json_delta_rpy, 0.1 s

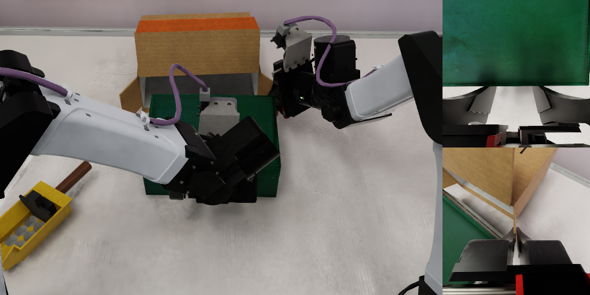R 477 -103 54, 71 57 -42, 63 -78 0, 3. L 267 6 44, 75 0 -66, -1 -100 -1, 81. Camera -246 -5 699, 67 0 -74, 1 -100 1

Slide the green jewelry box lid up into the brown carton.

{"right": {"grip": 0.00}, "left": {"position": {"x": 0.4, "y": 0.3, "z": -0.6}}}
